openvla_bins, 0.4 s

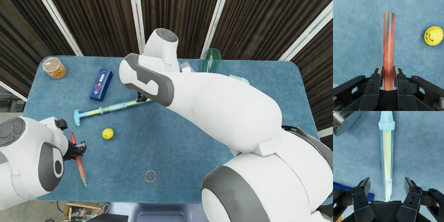R -129 -78 797, -40 44 81, 27 90 -35, 60. L -336 165 682, -2 38 93, 90 -39 18, 18. Camera 813, 2 -37 -93

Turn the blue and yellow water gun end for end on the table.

125 142 163 128 128 128 180 128 128 127 128 127 128 0
